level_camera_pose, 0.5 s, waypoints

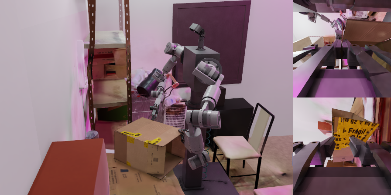R 48 806 1780, -24 18 -95, -8 98 21, 35. L 217 777 1479, -26 9 96, 3 100 -9, 2. Camera 1060, 0 34 94, 100 0 0
R512702695476518405492598521035 L554694620474509596503600491002

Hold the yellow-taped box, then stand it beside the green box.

R514693698479505402487599508045 L552694607498511599500599489000
